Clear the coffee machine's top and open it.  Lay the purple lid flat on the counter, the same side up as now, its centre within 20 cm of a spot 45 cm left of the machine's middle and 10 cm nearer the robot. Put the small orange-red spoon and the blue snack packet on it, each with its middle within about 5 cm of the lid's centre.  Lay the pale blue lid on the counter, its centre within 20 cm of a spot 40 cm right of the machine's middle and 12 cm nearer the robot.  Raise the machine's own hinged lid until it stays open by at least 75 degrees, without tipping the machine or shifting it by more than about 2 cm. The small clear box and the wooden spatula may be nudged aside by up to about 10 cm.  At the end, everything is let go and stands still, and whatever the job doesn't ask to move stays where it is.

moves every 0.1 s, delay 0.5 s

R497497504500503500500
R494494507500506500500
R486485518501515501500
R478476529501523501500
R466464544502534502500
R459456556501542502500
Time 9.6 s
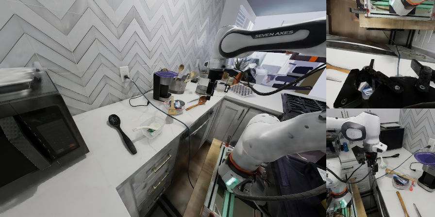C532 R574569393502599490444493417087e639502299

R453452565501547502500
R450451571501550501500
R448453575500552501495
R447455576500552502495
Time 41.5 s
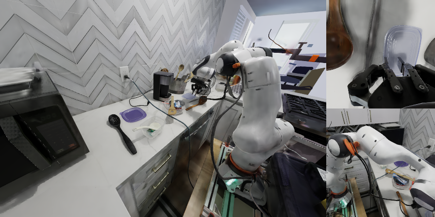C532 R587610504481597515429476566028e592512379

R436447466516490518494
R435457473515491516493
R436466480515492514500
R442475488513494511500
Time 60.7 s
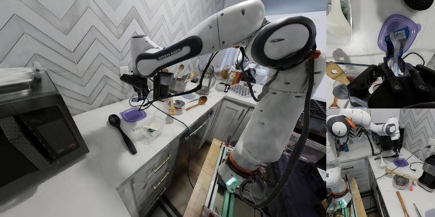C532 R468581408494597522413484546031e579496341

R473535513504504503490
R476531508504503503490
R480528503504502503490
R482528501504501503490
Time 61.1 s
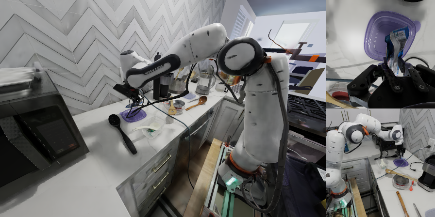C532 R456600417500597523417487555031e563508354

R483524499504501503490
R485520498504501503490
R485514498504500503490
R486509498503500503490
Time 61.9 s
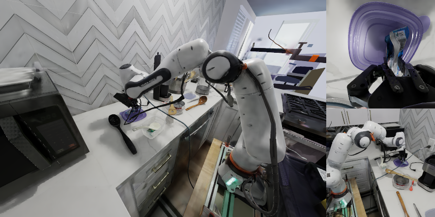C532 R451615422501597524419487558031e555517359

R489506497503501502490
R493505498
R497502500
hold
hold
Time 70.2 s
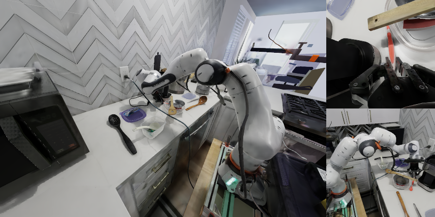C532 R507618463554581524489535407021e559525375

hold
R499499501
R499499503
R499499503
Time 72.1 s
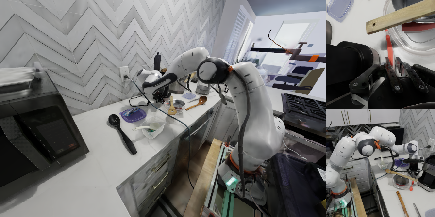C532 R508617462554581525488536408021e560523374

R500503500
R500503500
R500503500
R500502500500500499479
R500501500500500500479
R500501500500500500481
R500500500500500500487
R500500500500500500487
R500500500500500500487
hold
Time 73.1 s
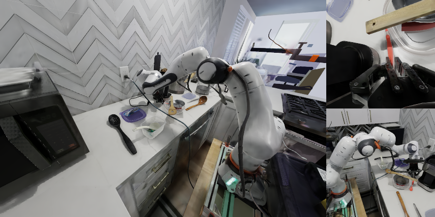C532 R508618462554581525488536408016e560524374

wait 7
R498499500500499501490
R495497500500498502490
R489492500500496506490
R484487500500494509490
R481482496498491511490
R481479492496489512490
R483478484494486511490
R485478479492483510490
R485479473490480509490
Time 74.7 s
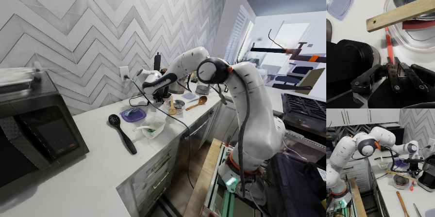C532 R506617463551582526488537408014e561523374

R485479469489478509490
R488481470490479507490
R491483472491481506490
R496488477493486505490
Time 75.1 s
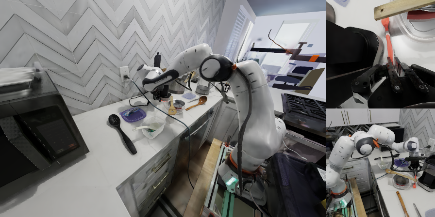C532 R500613464541586530493536407013e562521373

R500493481494489504490
R503496485495493502490
R505499487497496502490
R505499488497497501490
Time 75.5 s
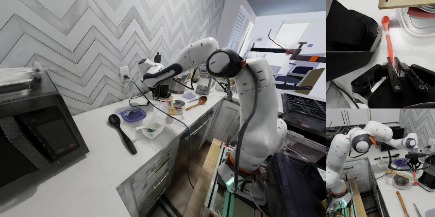C532 R492606459527592529510527404013e567515370

R505499489498498501490
R505498489498498501490
R505498489498498502490
R505498491
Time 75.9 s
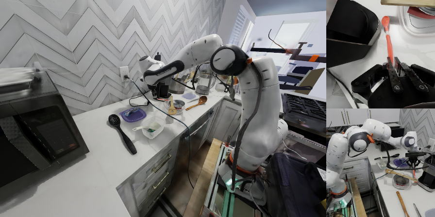C532 R490604456522594527518523405013e569513369

R505499493
R504500496
R502501498
hold
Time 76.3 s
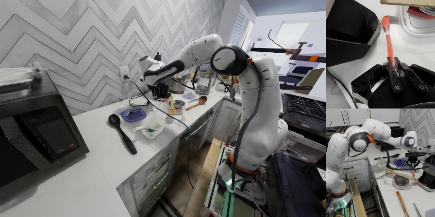C532 R490604456522594527519523405013e569512369

R498501501
R498501502
R498500502
R498500502
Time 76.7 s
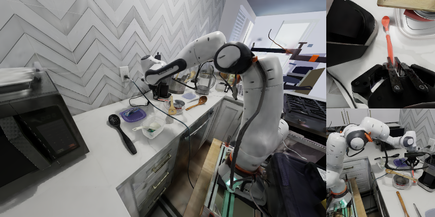C532 R491603453520594526520522405013e571510367

R498500502
R498500502
R498500502
R498500502
R498500502
R498500502
R498501502
R498501501
R498501501
R499501501
R499501500
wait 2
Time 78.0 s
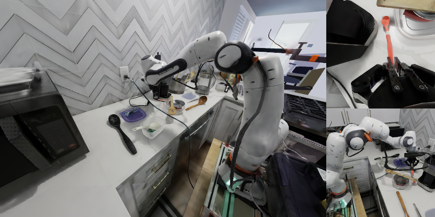C532 R492603453520594526520522405013e571510367

hold
hold
R498496496500498499490
R496493492501496498490
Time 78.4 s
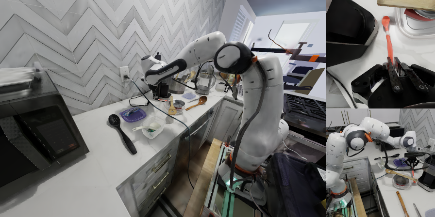C532 R491604454520595526520522405013e571510367

R490483483502490496490
R485473475503485494490
R479459464506478492490
R477448456508473490490
R476444449509471489490
R477445445509471488490
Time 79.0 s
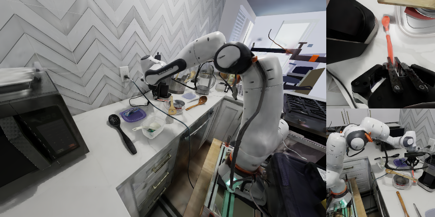C532 R490603453519595526523522405013e571510366

R477455442509475488490
R477465440508480488490
R476479438507487488490
R473489438506493489490
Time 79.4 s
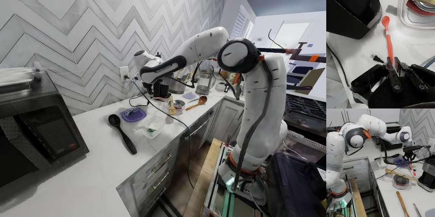C532 R479594443516593532544522413013e570507362

R469499439505499490490
R464507441505505492490
R462524450505506494490
R461538459504505495490
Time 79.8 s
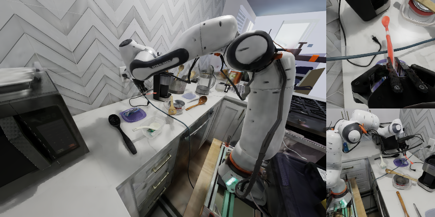C532 R468581424514590541566522428013e569504353

R467551479504502497490
R474558495503500499490
R483555508503498500490
R486550514504497502490
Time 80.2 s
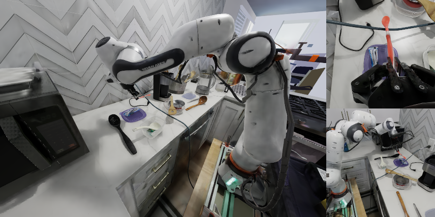C532 R459580402521588543571517432013e562507349

R489538514504497503490
R492530510505498503490
R496524507505499502490
R499521505505499502490
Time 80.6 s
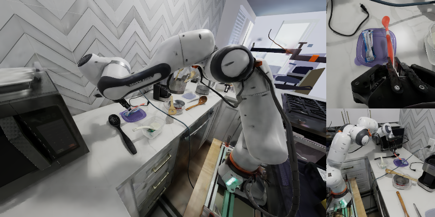C532 R450596392524587543573513433013e552515350

R500517504505500502490
R501514504505500502490
R501508504506500502490
R501504504506500502490
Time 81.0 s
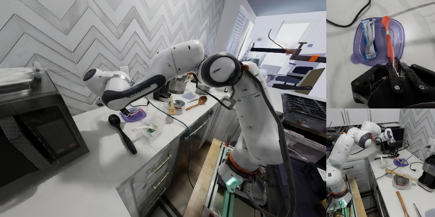C532 R447609395522588543575513435013e548520352

R501501503506500502490
R502500503505501502490
R502500503505501502490
R502500502505500502490
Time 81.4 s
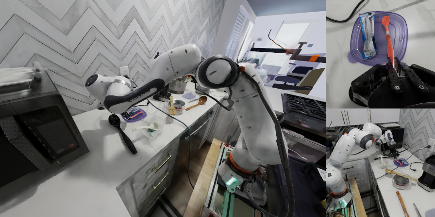C532 R446614395522588542575512435013e547522353

R503499501503500501490
R504498500
R503497500
R502497501
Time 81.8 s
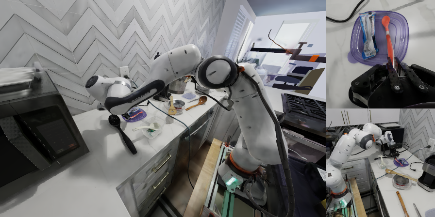C532 R446615395521587544575514435013e546522353

R501497501
hold
hold
hold
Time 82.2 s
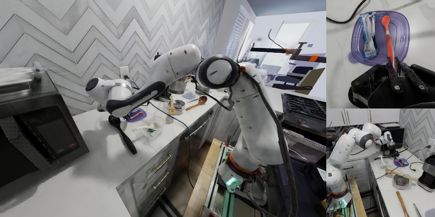C532 R446616396520586546575517436013e547522353

hold
hold
hold
hold
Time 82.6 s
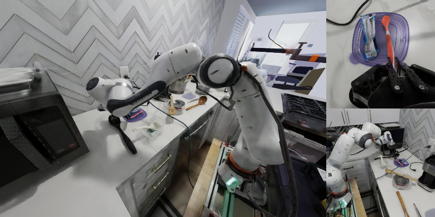C532 R447615396520586547575518436013e547521352

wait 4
R500501499499500500515
R500501499499500500515
R500501499500500500515
R500501499500500500507
hold
hold
hold
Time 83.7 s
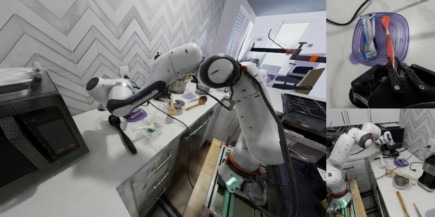C532 R447615396520586547575517436017e547521352

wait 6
R498495498
R497490495
R495474489500500500508
R494459484500500500508
R496446482500501499528
R499439482501501498521
R501443485501500498535
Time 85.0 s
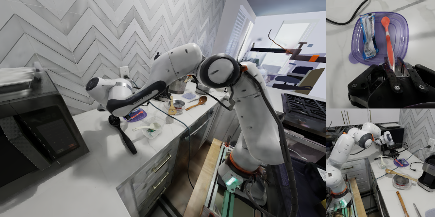C532 R447615395520586547575517436028e547521352

R502450488500500498527
R503461492500500498528
R503469495499500498520
R503478497499500497514
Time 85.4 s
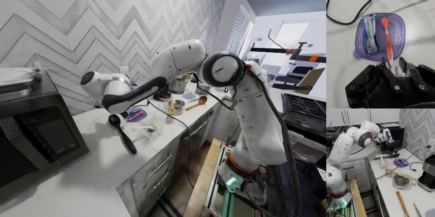C532 R445606391519587546574518436043e548519350

R503483497499500497506
R502488498
R502491498
R502492499
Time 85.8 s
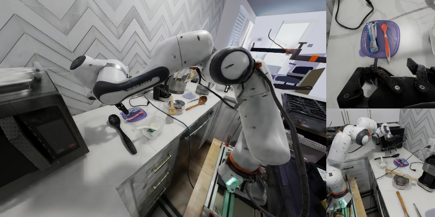C532 R445593387518586547574519436077e550515347

R502492499
R502492499
R502492499
R501494499
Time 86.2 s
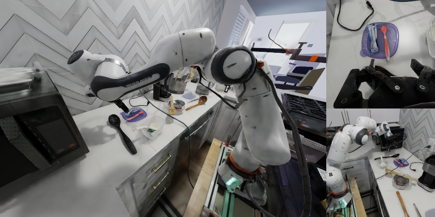C532 R445589387519586547574519436087e551515346

R500496500
hold
R499501502
R499502502
R499503501
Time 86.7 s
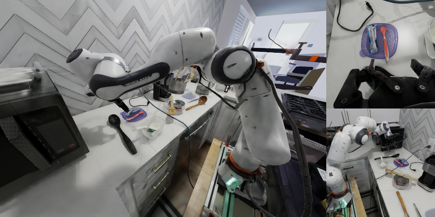C532 R445588386520586546574517436087e550515346

R499502500
R498502500
R498501500
hold
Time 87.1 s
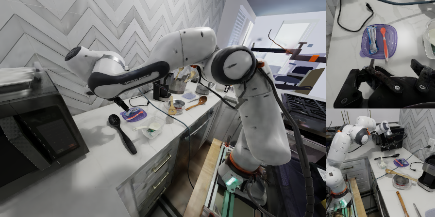C532 R446587386521586546575517436087e550515346

hold
hold
hold
hold
